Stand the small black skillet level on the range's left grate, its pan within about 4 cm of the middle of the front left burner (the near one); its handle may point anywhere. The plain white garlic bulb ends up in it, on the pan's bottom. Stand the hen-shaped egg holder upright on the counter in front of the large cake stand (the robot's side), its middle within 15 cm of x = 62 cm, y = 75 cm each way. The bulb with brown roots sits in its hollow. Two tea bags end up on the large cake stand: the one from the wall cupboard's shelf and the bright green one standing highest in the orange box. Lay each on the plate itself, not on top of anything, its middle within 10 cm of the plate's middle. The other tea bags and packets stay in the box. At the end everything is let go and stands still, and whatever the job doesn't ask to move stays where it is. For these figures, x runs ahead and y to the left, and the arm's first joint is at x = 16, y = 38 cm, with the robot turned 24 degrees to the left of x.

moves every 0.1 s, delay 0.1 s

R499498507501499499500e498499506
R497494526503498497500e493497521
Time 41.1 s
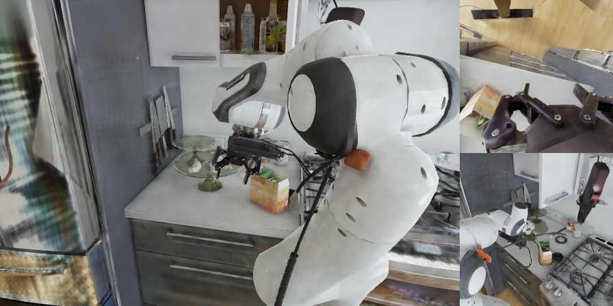C522 R502611462475597504404475490085e546518347

R493490554506496494500e486496543
R488487585509493491500e478497568
R482489611511491489500e471501591
R477496626511490488500e467509606
R474505630511489487500e466519611
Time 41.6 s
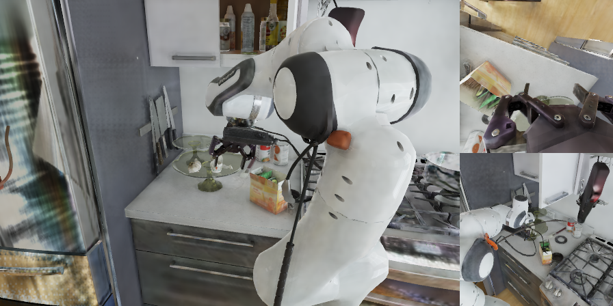C522 R499606483481597514403484483085e542518360

R475512623510489488500e467527606
R478515606509490490500e473530590
R484512579506493493500e480527566
R490505550504495496500e488519541
R495498528503497497500
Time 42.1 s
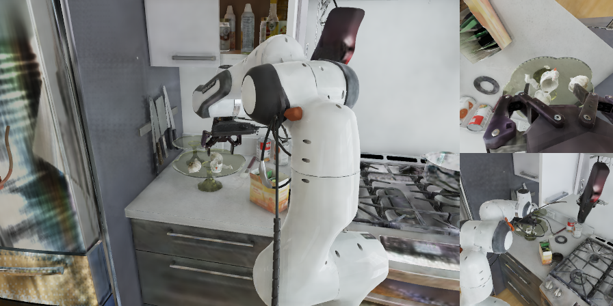C522 R492611518491597523404497472085e533524390

R498493515502497498500
R500492508502498498500
R500494505
R501496504
R500498502
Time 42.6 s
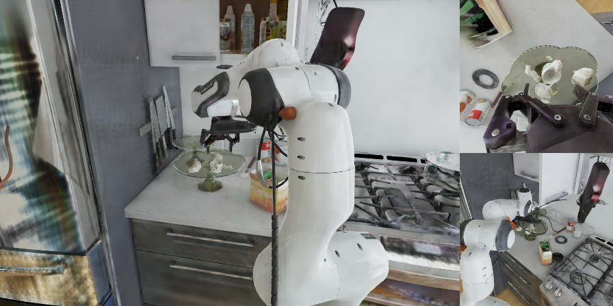C522 R491610523492597525404499471085e532526394

hold
hold
hold
hold
hold
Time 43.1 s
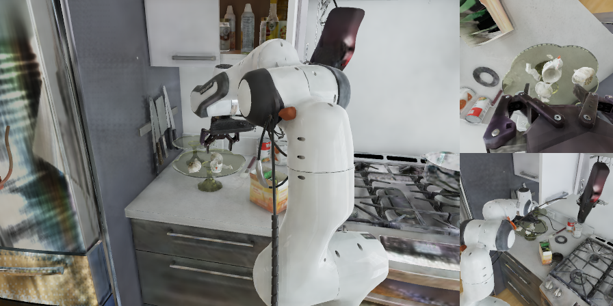C522 R490610524492596525405500470085e532526394

hold
hold
hold
R497503495499508500484
R493507490500516500484
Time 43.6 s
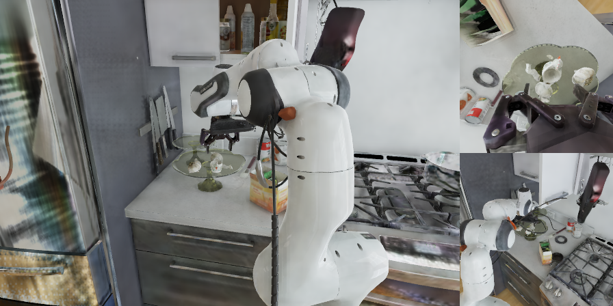C522 R491610523493597525404500470083e532527395

R491521492500517500488
R490535495500515501500
R494540500500510501500
R498540505502507501500
R500530506502505501500
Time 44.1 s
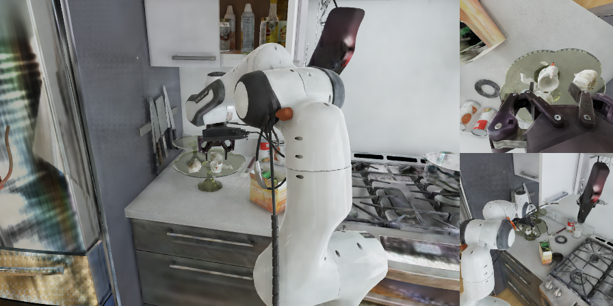C522 R488618522497597523401501484069e530528396

R500520505503504501500
R500511503503503501500
R501505502503503501500
R501503501503503501460
R501502501503503501460
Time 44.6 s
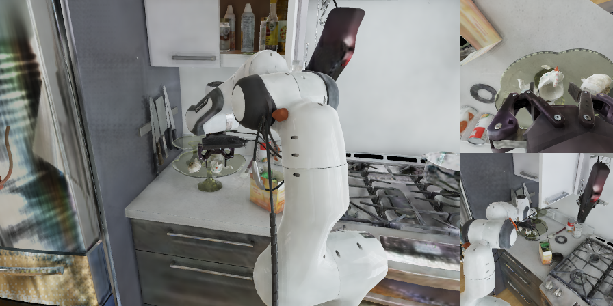C522 R488625523497597523401501485066e529530400

R501502500503503501460
R501502500503502501460
R501502500503502501460
R501502499502502501460
R501502497501502500460
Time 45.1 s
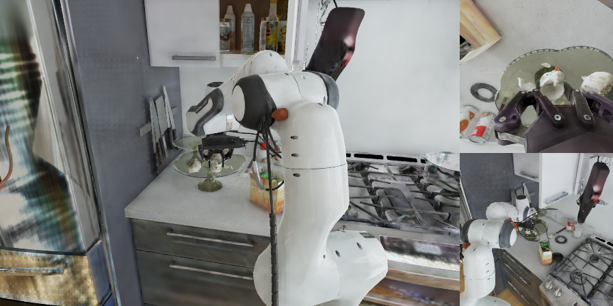C522 R488625525497597525401500487047e529530399

R501502495
R501502495
R501502495
R501502496
R500482491
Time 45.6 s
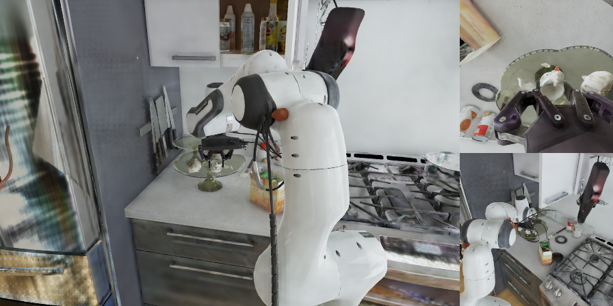C522 R488625524497596526401500488047e529529398

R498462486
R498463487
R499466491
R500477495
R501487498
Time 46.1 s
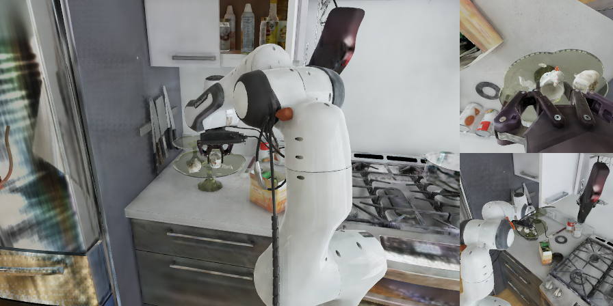C522 R487617521497596526401500488045e530527395

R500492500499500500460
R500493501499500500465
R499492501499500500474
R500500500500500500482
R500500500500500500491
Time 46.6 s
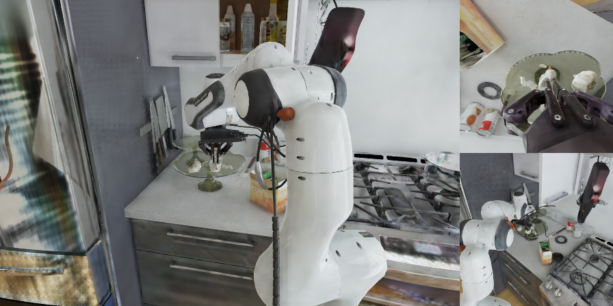C522 R488617520497597526401500488004e530526394

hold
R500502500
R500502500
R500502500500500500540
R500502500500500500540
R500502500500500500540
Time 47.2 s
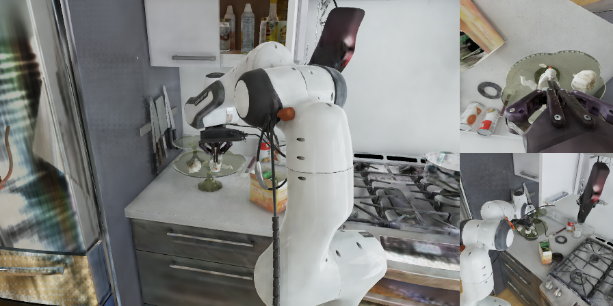C522 R488616520497597526401501488012e530526394

R500502500500500500540
R500501501500500500540
R500501501500500500540
R500500501500500500536
R500500501500500500527
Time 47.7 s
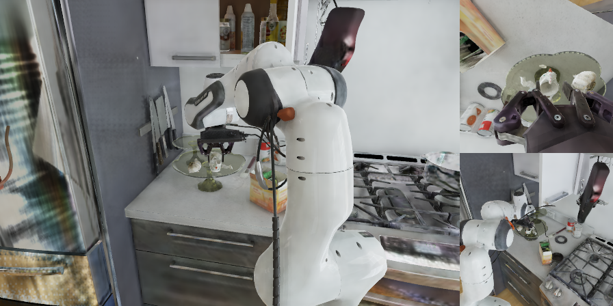C522 R488617520498597525401501488052e530526394

R499500501500500500519
R499500501500500500510
hold
hold
hold
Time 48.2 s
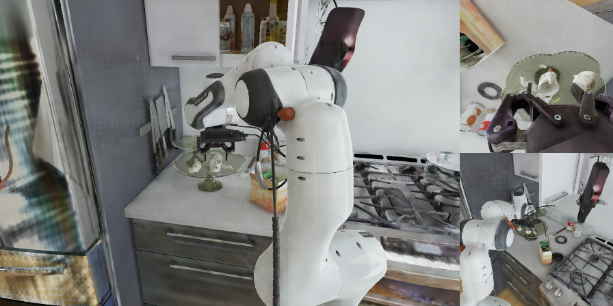C522 R488617520498597525401501488076e530526394

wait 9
R499506507500498500494
R499512511501497501494
R499516514501495501500
R498516515501495501500
R497514513501495501500
R496511510501496502500
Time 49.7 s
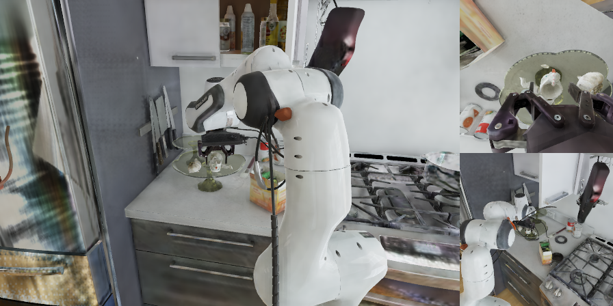C522 R488621522498597525401501487069e530528397

R496509508501497502500
R496508507501497502500
R496506506502497502500
R496505505502497502500
R496504504501497502500
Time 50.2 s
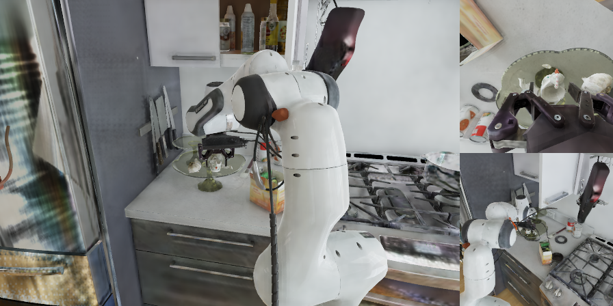C522 R488625524498597525401501486069e529530399

R497504504501497502500
R497503504501498502460
R497501504501498502460
R497500503502498502460
R497500503502498502460
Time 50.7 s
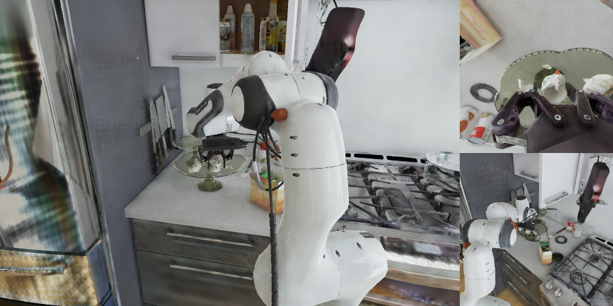C522 R488626524498597524401501485047e529530400

R497500503501498502460
R497500502501498502460
R497500501501498502460
R498500501
hold
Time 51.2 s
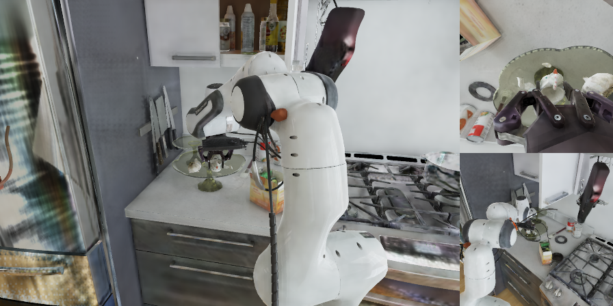C522 R487626525497597526401501484047e529530400

hold
hold
R500500498
R500500498
R500500498
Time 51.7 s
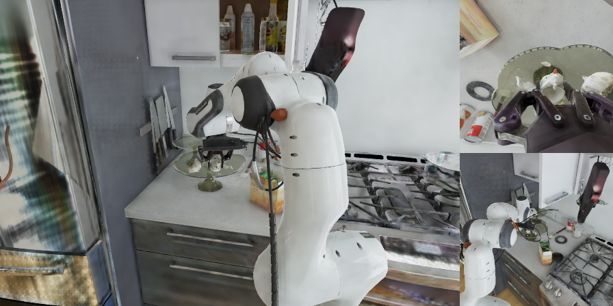C522 R487626525495597526401499484047e529530400

R500500498
R500500498
R500500498
R500500498
R500500498
R500500498
R500500498
R501500498
R501500498
R500500498
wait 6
R501490497
R501479493
R501469490
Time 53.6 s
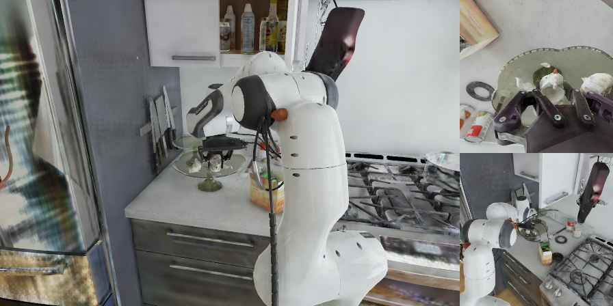C522 R487625525495596526401499483047e529530399

R502462487
R502469489
R502480492
R502491495
R502498497
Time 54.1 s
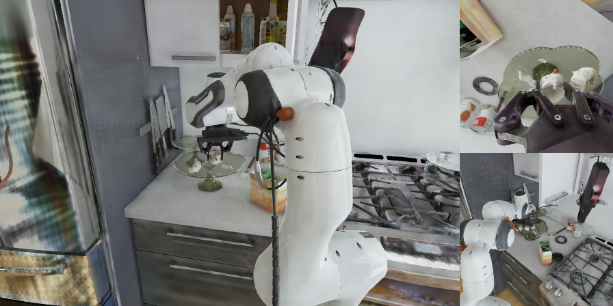C522 R487615522495596527401499483047e530527395

R501500498
hold
R500498500
R500497501
R500497501
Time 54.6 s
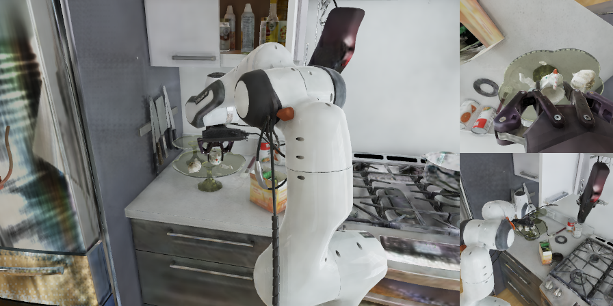C522 R487616521495597526401500483047e530527395

R500497502
R500497502
R500498502
R500499502
hold
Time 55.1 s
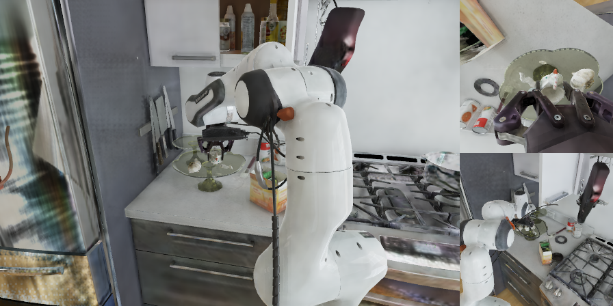C522 R487615521495597526401500484047e530527394

hold
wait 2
R497503487500508500490
R494504474500516500490
R492505461500522499490
R493505451501524498490
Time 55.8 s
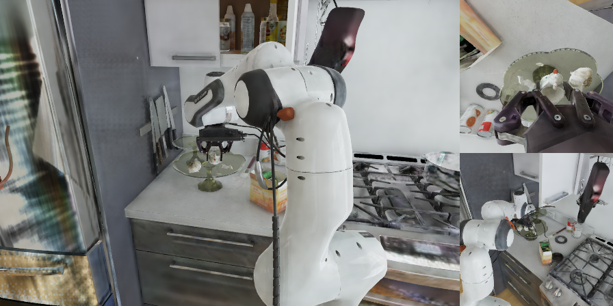C522 R485616519496597525400498494047e530526393

R496504447501525497490
R499504445501526497490
R501507446501526497490
R502510446502526497490
R502522455502521497490
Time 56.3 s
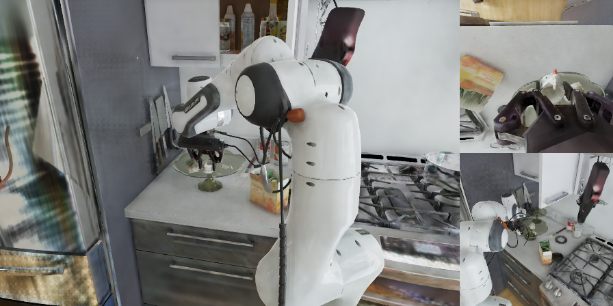C522 R481618501506597523405499531047e530523385

R503533463502516498490
R503540472502512498490
R504545483503507498490
R502548492504503499490
R500552498503500499490
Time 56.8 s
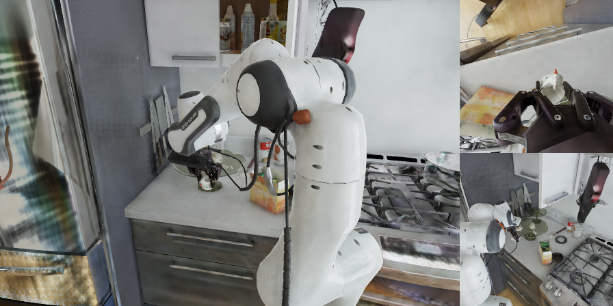C522 R481631491512597520412501547047e530522383

R498541500503499500490
R498542502503498500490
R499543503503498500490
R500538503503498500490
R500533502503498500490
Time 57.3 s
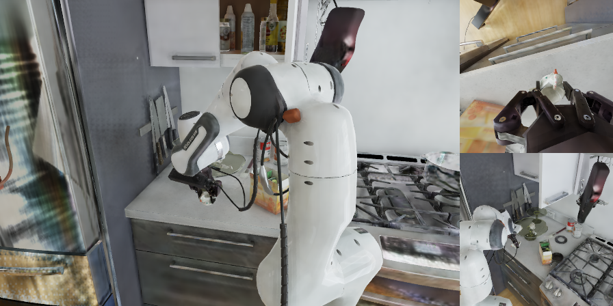C522 R481646490512597520412501548047e527525388

R500526502503497500490
R499518502503497500490
R499513502503497500490
R499508501503498500518
R499505501504498500518
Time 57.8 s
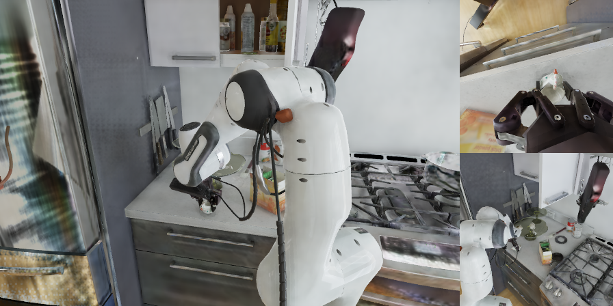C522 R481653490513597520412502548047e526526392

R499504501504497500518
R499504501503497500512
R499504500503497500500
R500504499
R500504498
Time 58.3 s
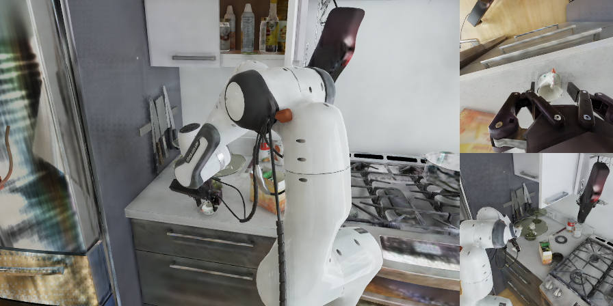C522 R481653491512597522412501547065e525527392

R500502499
hold
hold
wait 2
R500479500
R500460500
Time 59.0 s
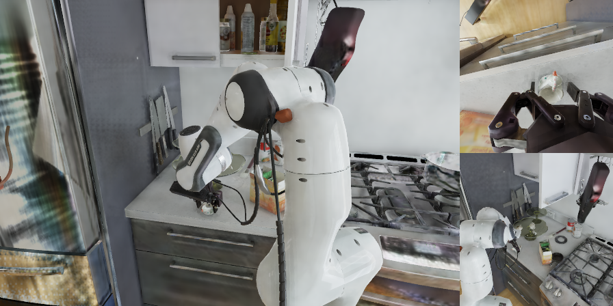C522 R481654491512596523411500546065e526526390

R500442499499500500514
R501431497498500500514
R499427493497500500511
R498429491497499500500
R497432490496499500500
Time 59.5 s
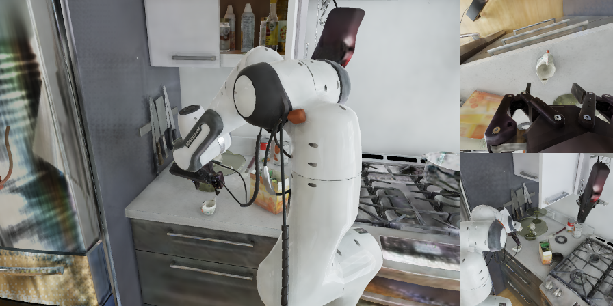C522 R482634493512596526412498547079e530522384

R496434490495498500500
R496454491495498500500
R495474492495498501500
R495492492495498501500
R495501492495498501500
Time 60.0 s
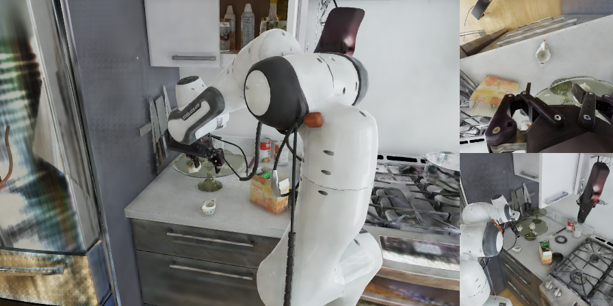C522 R482615493513595527412498547079e533520376

R495502492495498501500
R495502492495498501500
R496501494496499500500
R497499497
R498498500
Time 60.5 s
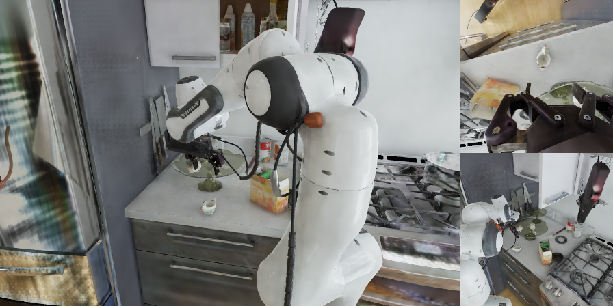C522 R481615490512596524411500546079e533520376

R499499502
R500500503
R501501503
R501501502
hold
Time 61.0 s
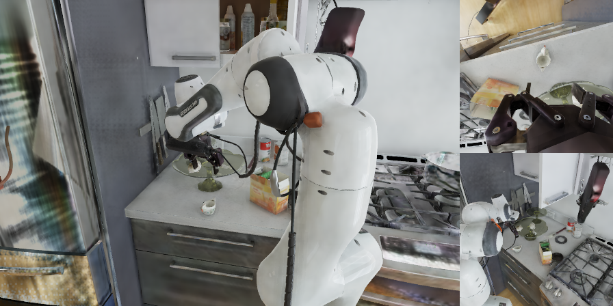C522 R481615490512597523411500546079e533520376

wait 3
R498498504e498501503
R491495515e493504513
R482492530e486509526
R472491545e478516540
R465492556e472523552
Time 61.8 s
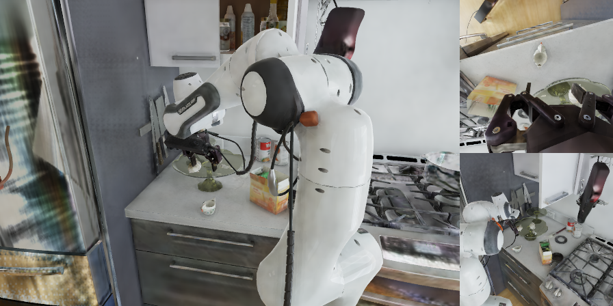C522 R479613494512596524411500546079e531521379

R462496560e468529557
R463500559e468533557
R468502551e471533550
R475503538e478527538
R483502524e485519524
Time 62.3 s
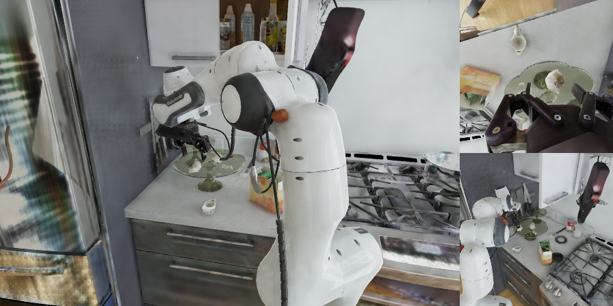C522 R467611514512596523411500546079e523529395

R489500513
R494498506
R496497502
R497497500
R497499500
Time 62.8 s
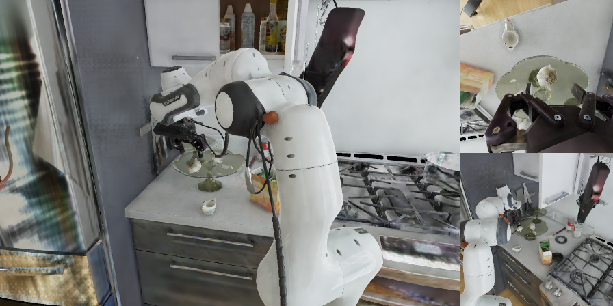C522 R465611517512597523411500547079e520533400

R497500500
R498501500
hold
hold
hold
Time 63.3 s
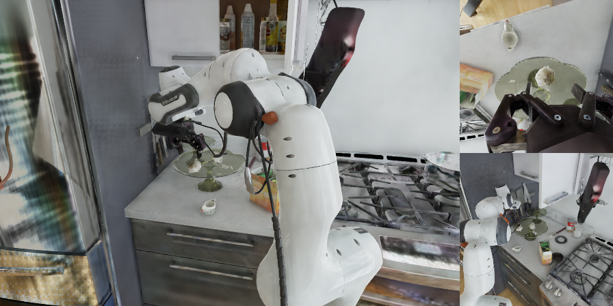C522 R464611517512597523411500546079e520533400

hold
hold
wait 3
R502514502
R505529505
R505529505
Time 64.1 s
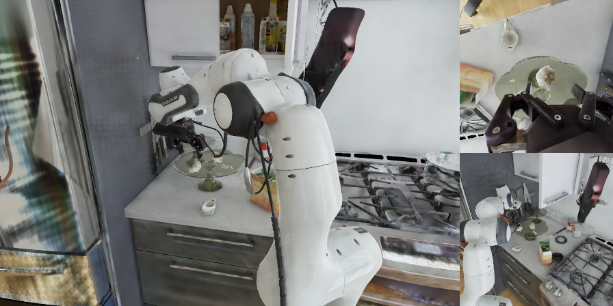C522 R465613517513597522411501546079e519534401

R505532506
R504531506
R504525505
R503519504
R503513503
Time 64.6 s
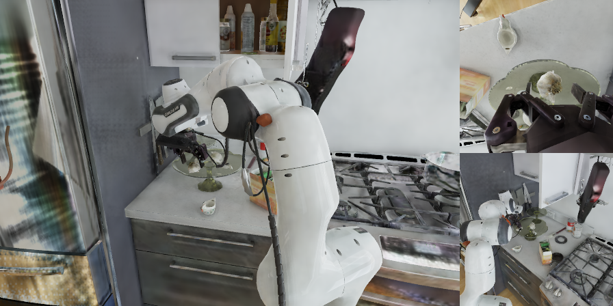C522 R466624519514597521411502546079e518536404

R502508502
R502505501502500502460
R502503501502500502460
R502503500502500502460
R502503500502500502460
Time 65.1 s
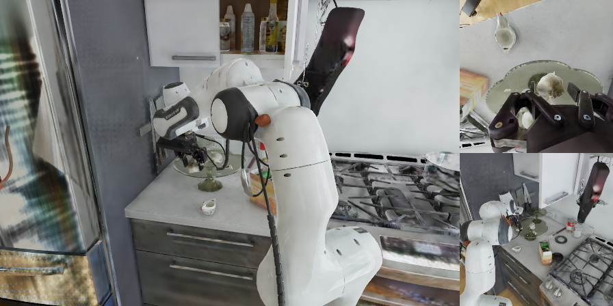C522 R466625520513597521411502546062e518536404

R502503500502500502460
R502503498501500501460
R502503497500500501460
R502502496500500500460
R502502496
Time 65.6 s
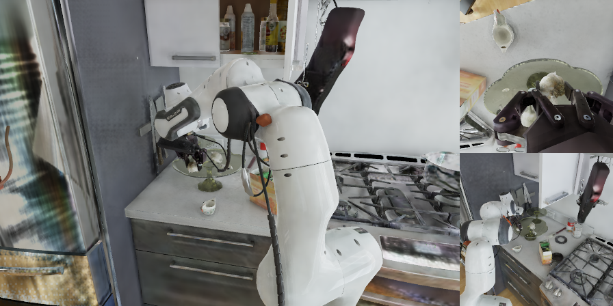C522 R466625521512597523411500546048e518536404

R502502496
R502502496
R502502497
R503479491
R504457485
